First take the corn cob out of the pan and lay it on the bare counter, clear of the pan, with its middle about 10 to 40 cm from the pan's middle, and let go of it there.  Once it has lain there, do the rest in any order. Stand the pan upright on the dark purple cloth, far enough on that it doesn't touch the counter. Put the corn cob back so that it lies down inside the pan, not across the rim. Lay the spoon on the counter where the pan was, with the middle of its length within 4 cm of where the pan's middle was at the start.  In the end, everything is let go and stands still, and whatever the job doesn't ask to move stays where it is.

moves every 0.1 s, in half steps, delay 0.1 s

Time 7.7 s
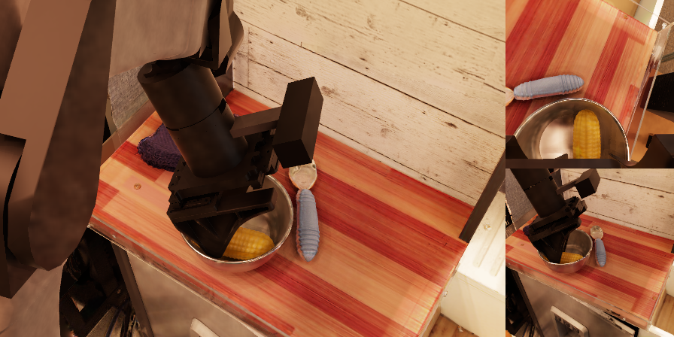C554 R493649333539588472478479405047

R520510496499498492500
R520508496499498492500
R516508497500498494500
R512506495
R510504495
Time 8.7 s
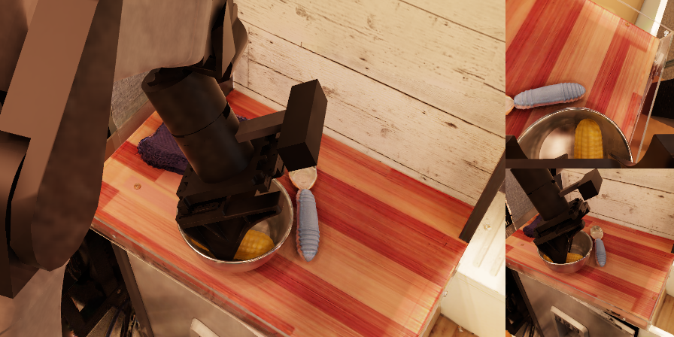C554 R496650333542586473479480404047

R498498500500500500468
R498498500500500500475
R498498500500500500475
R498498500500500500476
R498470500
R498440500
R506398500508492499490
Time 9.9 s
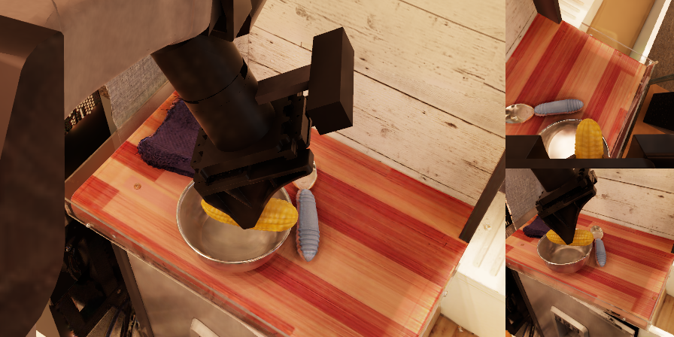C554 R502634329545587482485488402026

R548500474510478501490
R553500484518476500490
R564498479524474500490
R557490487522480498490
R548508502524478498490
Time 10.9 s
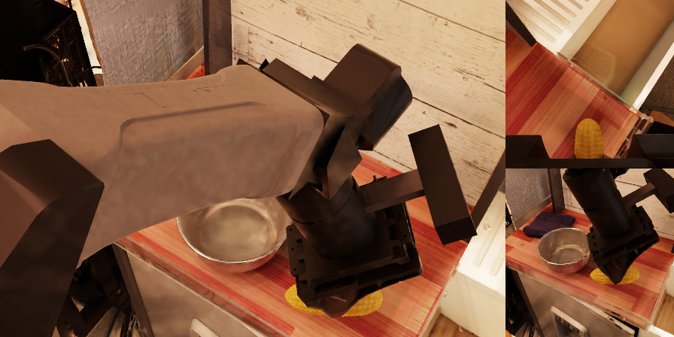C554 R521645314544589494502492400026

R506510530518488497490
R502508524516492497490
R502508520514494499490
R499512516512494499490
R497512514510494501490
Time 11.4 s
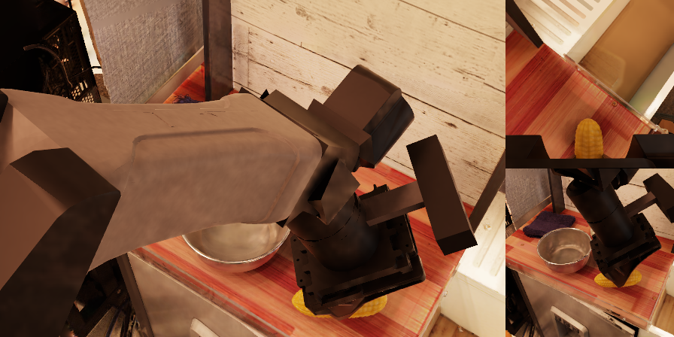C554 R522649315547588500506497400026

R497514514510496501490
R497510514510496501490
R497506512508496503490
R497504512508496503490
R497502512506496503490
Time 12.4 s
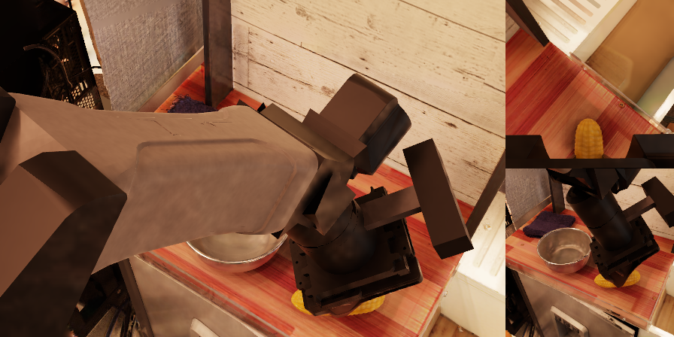C554 R522650317547588504508501400026

hold
hold
hold
hold
R498498498498500500522
R498496498498500500522
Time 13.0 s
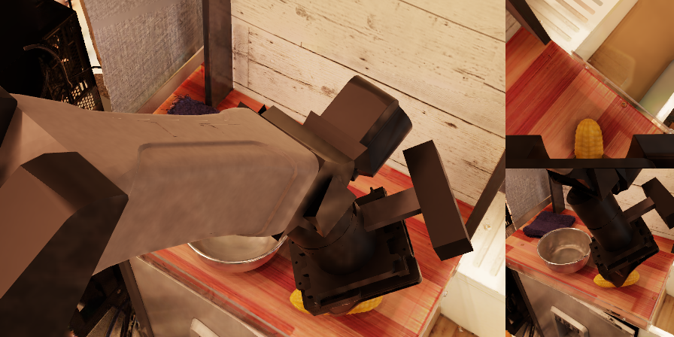C554 R522651317546589505508502400026

R480456500500498502521
R460418499504494506500
R434408505507488509500
R419406517513484511500
R412426523515482515500
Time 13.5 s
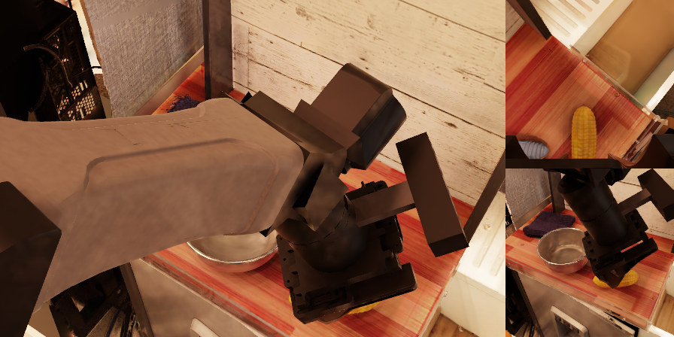C554 R517644316544590508511503401046

R423454512509488517500
R430464506507492517500
R436468505507494513500
R439466509509494511500
R445468509509494511500
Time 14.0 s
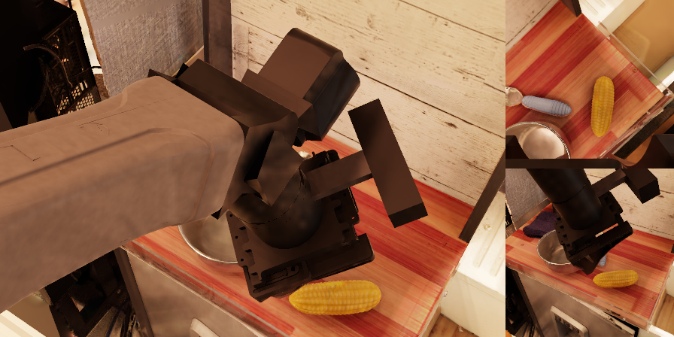C554 R507638319536592516520509402046

R450474502507498509500
R456480500505498510500
R460480499503498508500
R462482497503500508500
R461484495503500508500
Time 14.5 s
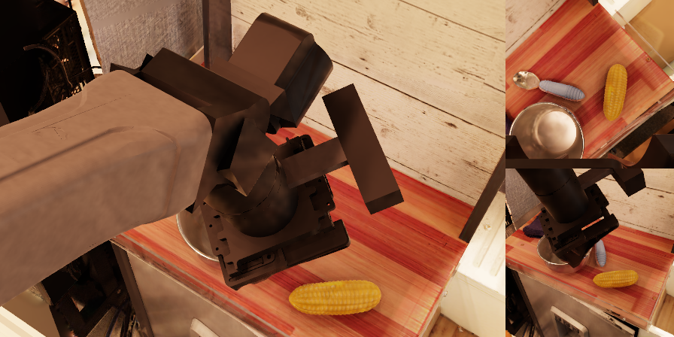C554 R501635321532592522524514404046

R461482495503500508500
R465484495503500508500
R471488492500502506500
R477490492
R479490492
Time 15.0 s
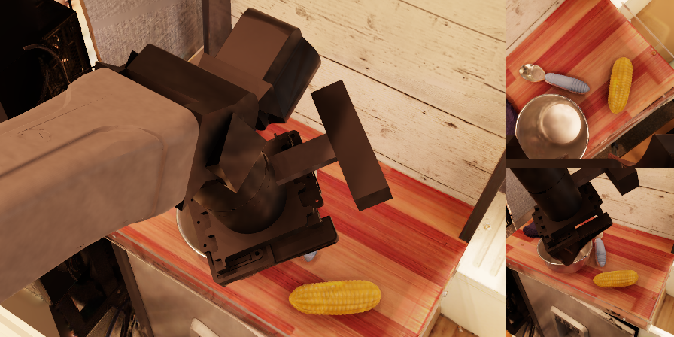C554 R498635321530592524525516405046

R479490492
R479490492
R483490491
R489494493
R496498496
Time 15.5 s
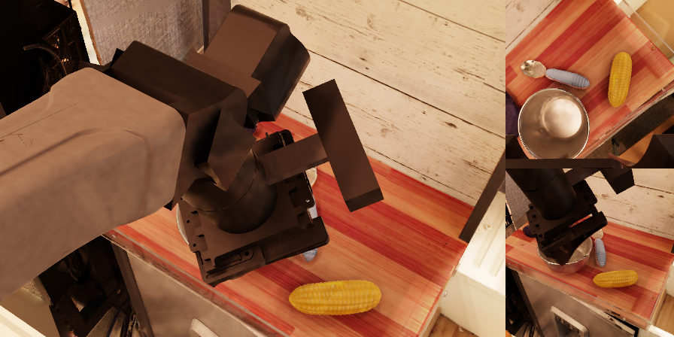C554 R496633321529593524525517404046

hold
hold
hold
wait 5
R515520513500498500491
R524538522500498500491
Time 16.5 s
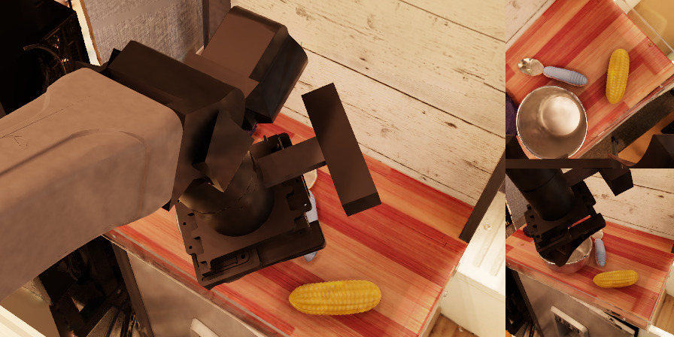C554 R495633320529593523523516404043

R532550527
R530544526
R526540520504498496500
R523536514506498496500
R523538512504498496500
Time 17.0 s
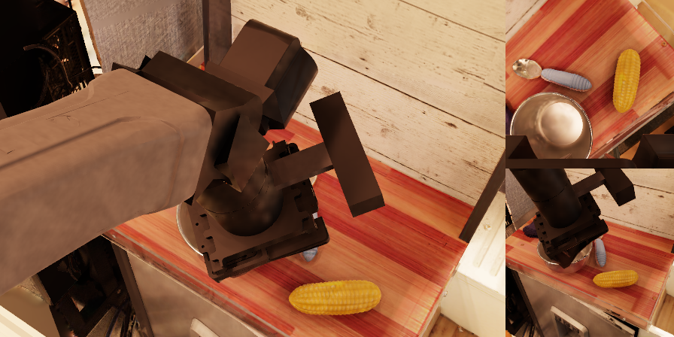C554 R497639323527594522524515404037

R521538508
R521532508
R519530506
R519528506
R518530504
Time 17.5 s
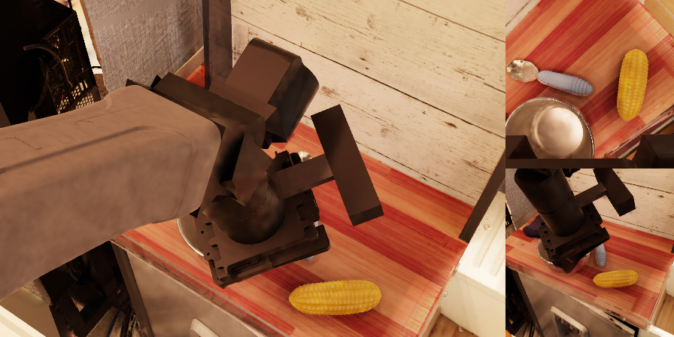C554 R497644324527594523524516404037

R518528504
R516522503
R516516503
R516512501
R514512501
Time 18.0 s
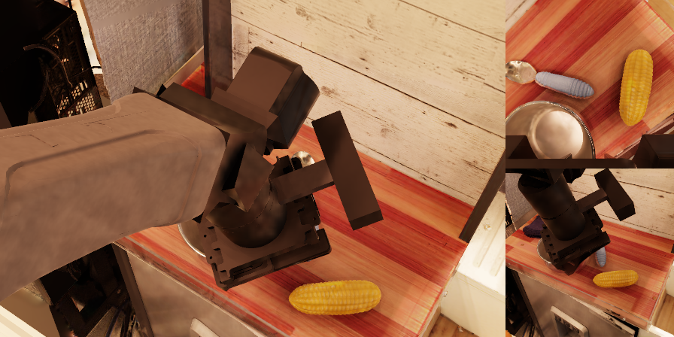C554 R498646325528593523524517404037

R514512499
R514512499
R512512499
R506508500
R502504500
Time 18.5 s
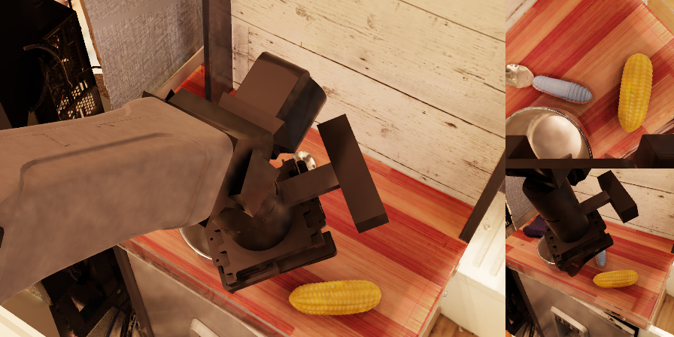C554 R499648325528593523524516404037

hold
hold
R500500500500502500464
R500500498500502500464
R500500500500502500478
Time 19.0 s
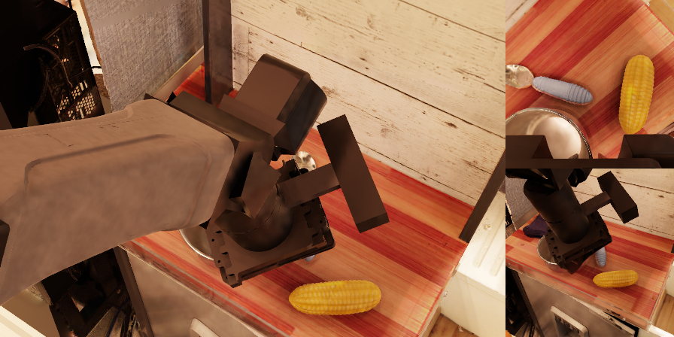C554 R500648325528593524525516405013

hold
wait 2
R498472502
R497444506
R487434531
R481426562
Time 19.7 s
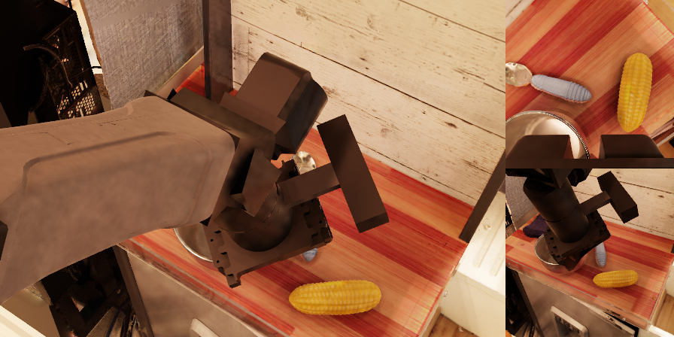C554 R499647325527594522525515404003

R476432576
R468452579
R468470569494506500498
R468474569494508500498
R472482573496508498498
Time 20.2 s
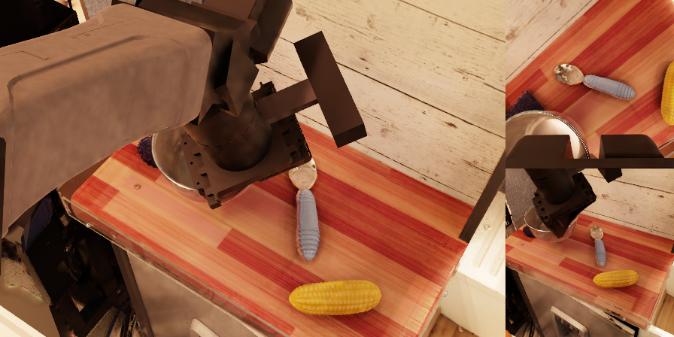C554 R494638340526593526528518406003

R478488570498508496498
R483496562498508496498
R486498549498508496498
R493492531498508496498
R497496516500508496498
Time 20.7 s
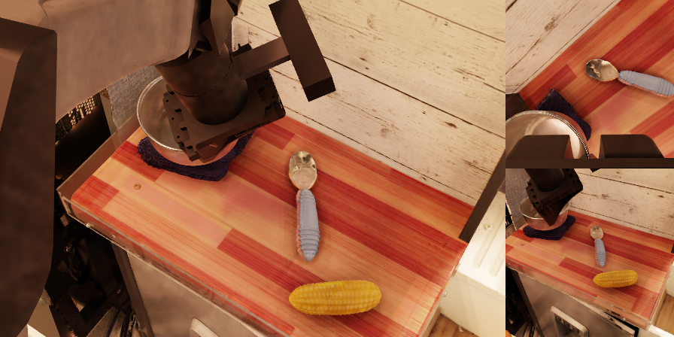C554 R489640352526594524527517405003

R501502508500506494498
R500508506500504494498
R500514504500504494498
R498518504
R499520506
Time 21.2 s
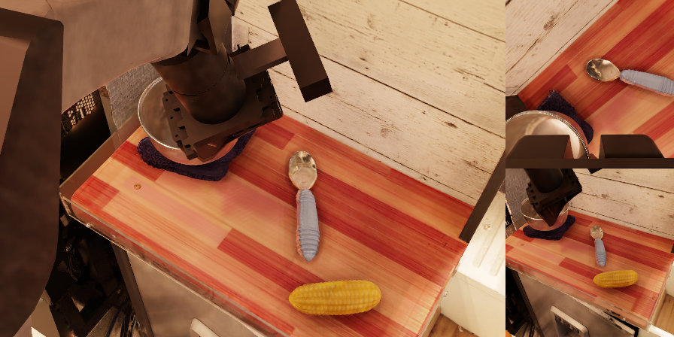C554 R489641353526594523525516405003

R499518510
R499516512
R501510512504502496498
R501506512
R499502510
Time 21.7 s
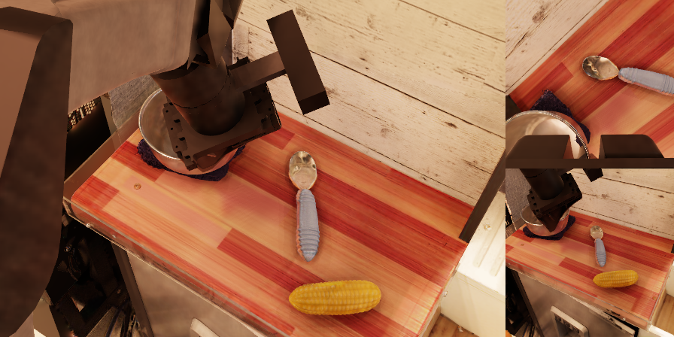C554 R489644352526594523525516404003

R499502510
R499502508
R499502506
R500502504
hold
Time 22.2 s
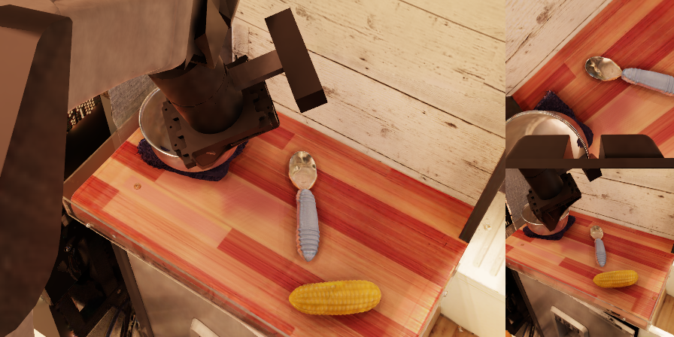C554 R489644353527593523524517405003

hold
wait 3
R500498498498500500540
R500496498498500500540
R497454488498502494540
R492412481499502490522
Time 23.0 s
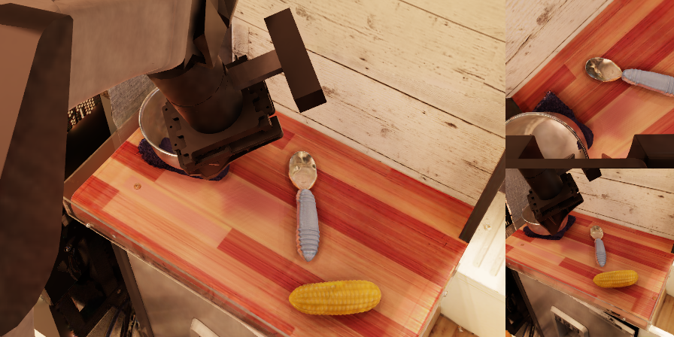C554 R489645354529593523524516404040

R504406453498506480500
R523404436502508472500
R534420423501512470500
R542460404496512470500
R545490394490512471500
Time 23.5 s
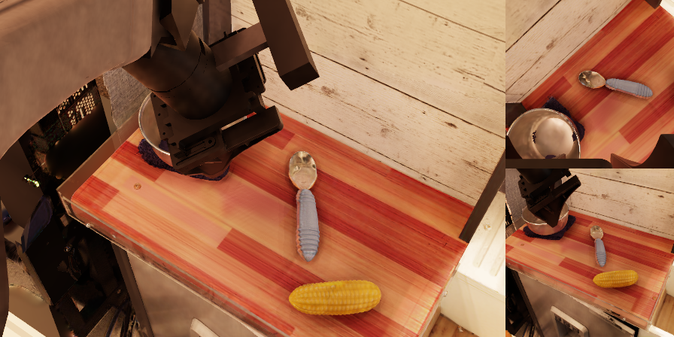C554 R491633347542588524523515404052

R547502394489512469500
R558492407495512466500
R566482420503510464500
R563478433505508463500
R550478452505504469500
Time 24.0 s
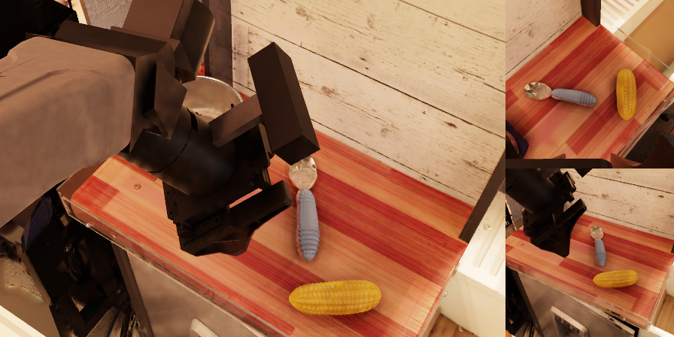C554 R498636327558581513516504401052

R545484466504502474500
R544490476504502478500
R542494476502502480500
R538492479502502482500
R533488485503500484500
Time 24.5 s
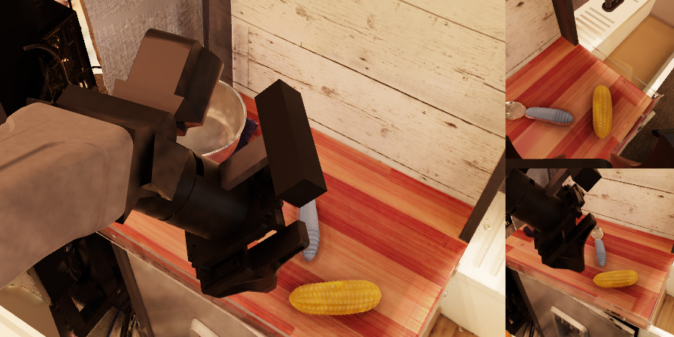C554 R504638321567573510513502401052

R529486488505500486500
R525486488505500486500
R523486486503500488500
R523488486503500488500
R523486488503500490500
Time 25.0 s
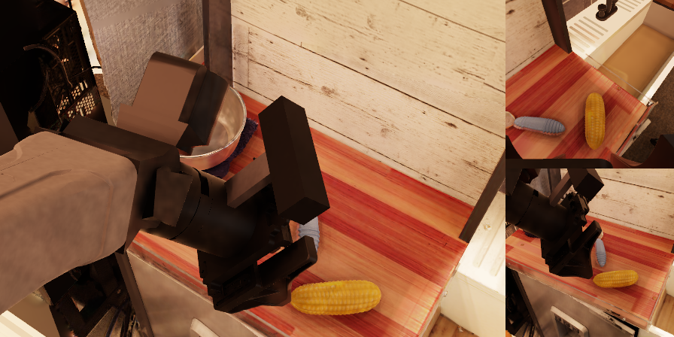C554 R508640318573568509512501401052

R519484490503500492500
R514482495503498494500
R510480497503498494500
R508482495
R507484493
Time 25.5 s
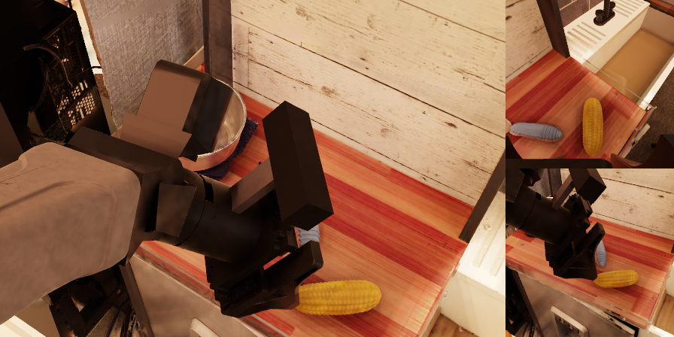C554 R510640317575566510512501401052

R505486494
R503494494
R502500496
hold
hold
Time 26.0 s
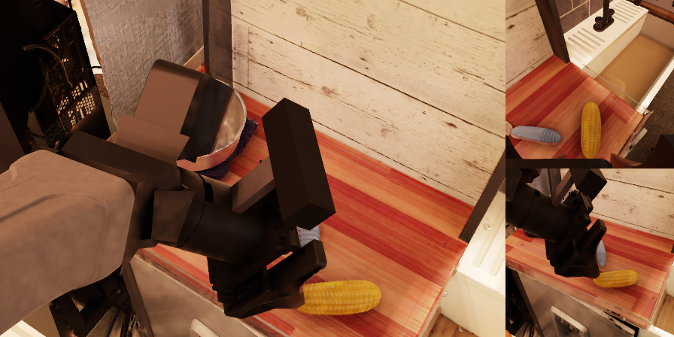C554 R511638317576564511512502401052

hold
hold
R526514504
R549526506
R561534509500502502500
R542536517500496504500
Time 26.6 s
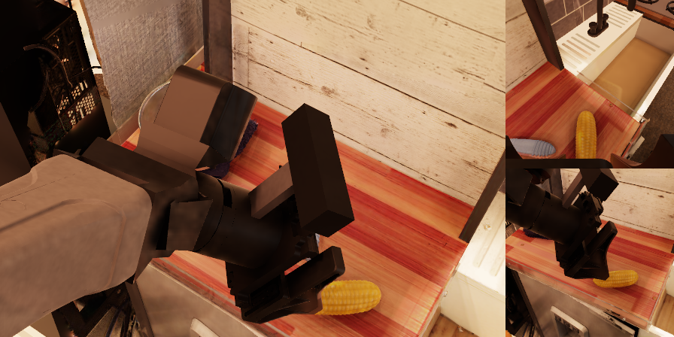C554 R515638315577563509510502400052

R528536524502492506500
R520534524504490506500
R518536521502492506500
R511538517500492506500
R507534517502492506500
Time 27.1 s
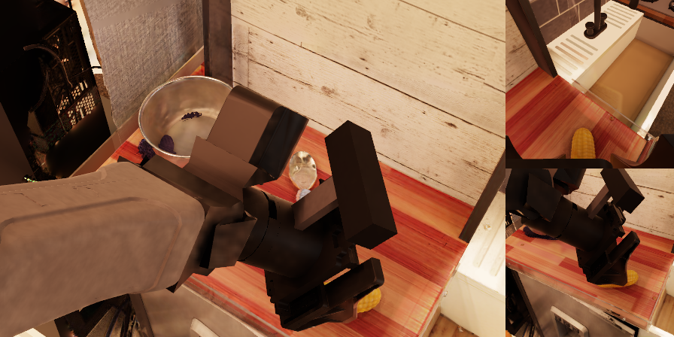C554 R523644316577563506508501400052

R505530516502492506500
R505528514502494506500
R505528514502494506500
R505530512500494506500
R501528510501494508500
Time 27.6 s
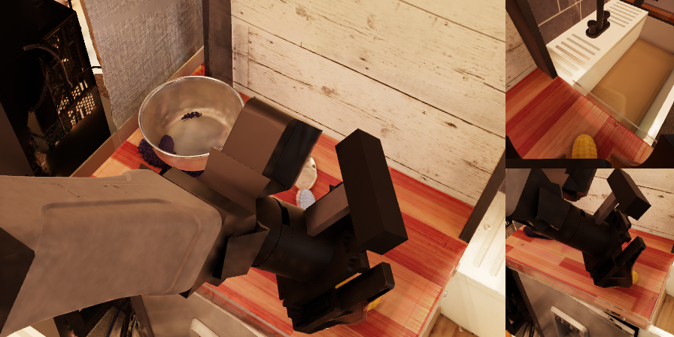C554 R526647316578562507508501400052

R497524510501494508500
R493518511501494508500
R493518511501494508500
R491518509501494508500
R491518509501494508500
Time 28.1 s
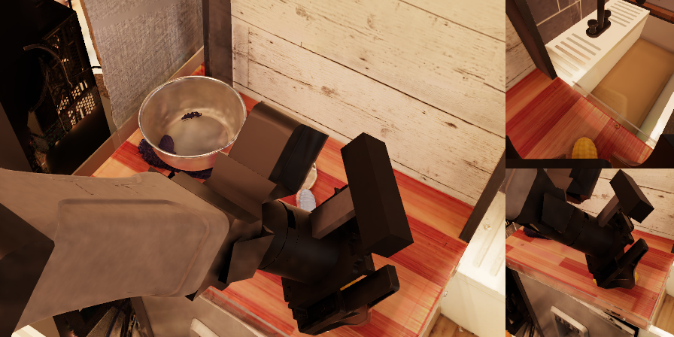C554 R527648317578562508509502400052

R493516507499496506500
R494510504
R496504502
hold
hold
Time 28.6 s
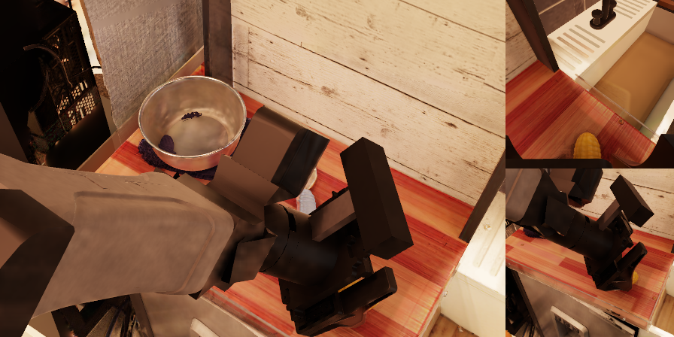C554 R526651317575565509511501401052

hold
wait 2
R500498502500500500460
R502498500500500500460
R502498500500500500462
R502498500500500500476
